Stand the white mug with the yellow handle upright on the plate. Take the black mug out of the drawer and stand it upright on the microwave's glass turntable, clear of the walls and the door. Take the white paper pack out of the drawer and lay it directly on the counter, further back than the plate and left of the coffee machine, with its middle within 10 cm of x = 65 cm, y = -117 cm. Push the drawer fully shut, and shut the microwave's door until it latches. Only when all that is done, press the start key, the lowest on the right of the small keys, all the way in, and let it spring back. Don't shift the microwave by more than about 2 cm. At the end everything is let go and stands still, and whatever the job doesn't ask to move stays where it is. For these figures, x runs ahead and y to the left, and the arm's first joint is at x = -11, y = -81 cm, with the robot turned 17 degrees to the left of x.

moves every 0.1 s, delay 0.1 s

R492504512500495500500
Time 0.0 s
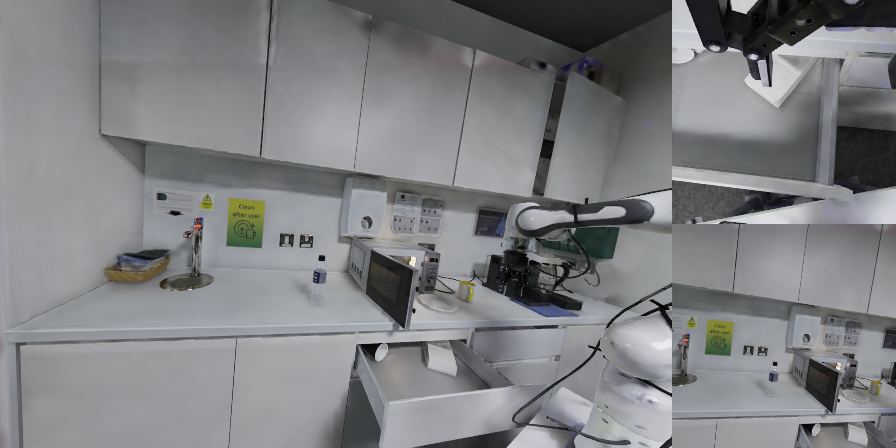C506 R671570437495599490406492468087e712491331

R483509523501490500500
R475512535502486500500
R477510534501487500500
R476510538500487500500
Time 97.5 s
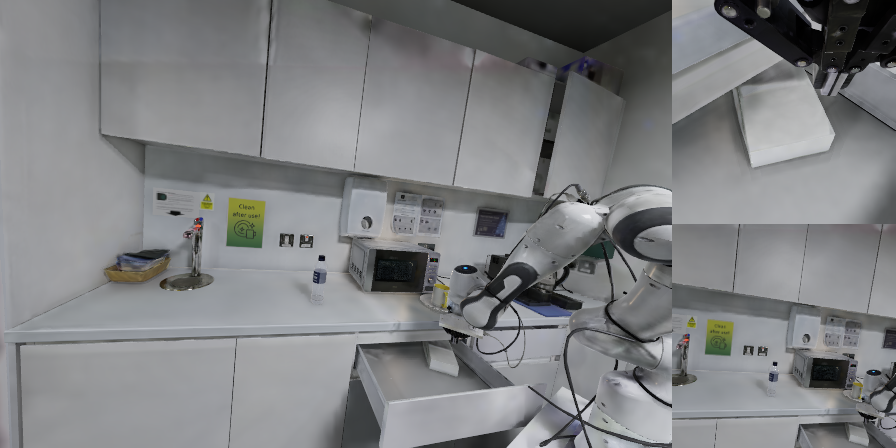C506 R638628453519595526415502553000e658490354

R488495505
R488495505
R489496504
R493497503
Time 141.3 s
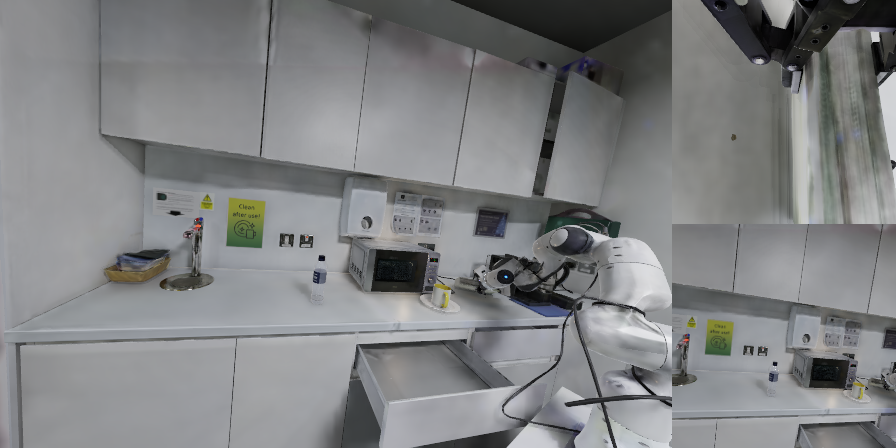C506 R736604570526544586486590458046e723514426

R502499503502501498490
R503499503502502498490
R503499503501502498490
R502500502
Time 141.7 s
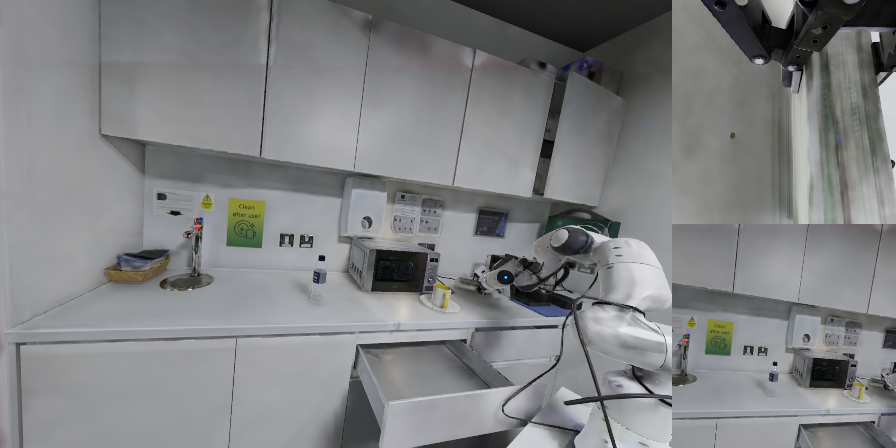C506 R737603571527543586487590459046e723514426

hold
hold
hold
hold
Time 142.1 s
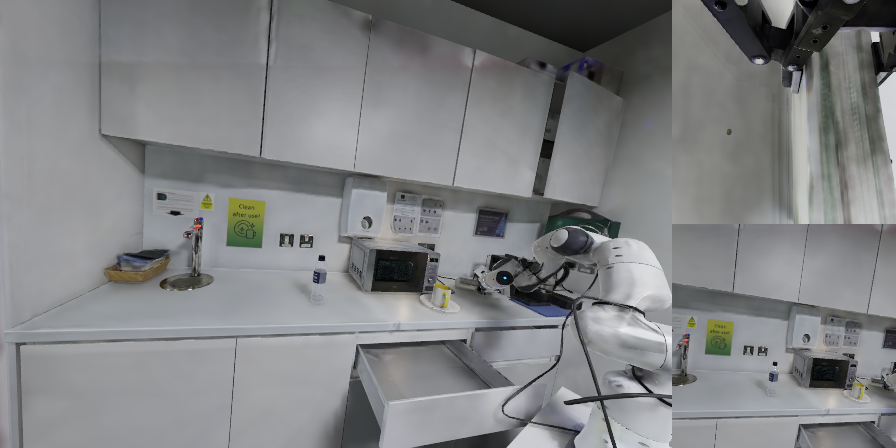C506 R737604571528542586488591460046e723515426

hold
R500500499500500500534
R500500499500500500534
R499500499500500500534
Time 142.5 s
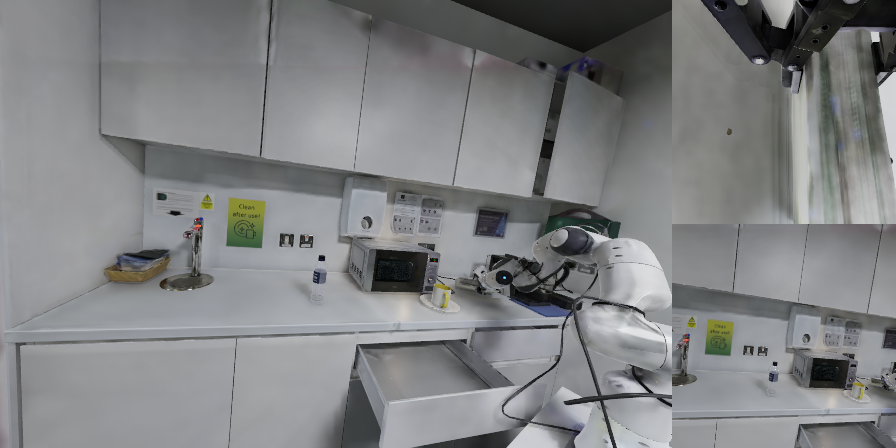C506 R737603571528542586488591459054e723515426

R499501499500500500526
R499501499500500500517
R499501498500500500508
R499501498
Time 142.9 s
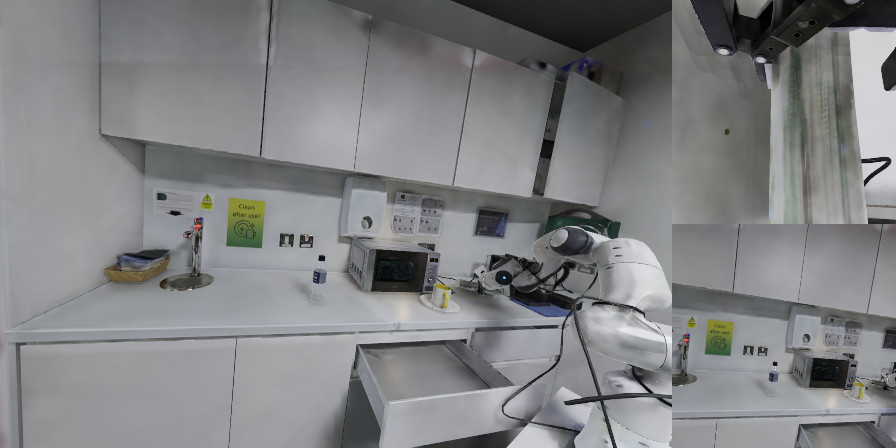C506 R737603571528542586488591460080e723515426

R500501498
R500501498
R500501498
R500501498
R500501498
hold
R498500491
